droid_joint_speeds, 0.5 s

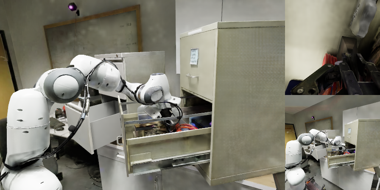R joints -2 10 -17 -108 3 130 15, 624 -211 230, 20 -9 -98, 57 82 4, 18. Camera -174 -568 662, 81 54 -24, 54 -84 -6

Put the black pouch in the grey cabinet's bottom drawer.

[0.01, -0.18, 0.03, 0.34, -0.08, -0.47, -0.04, 1.00]
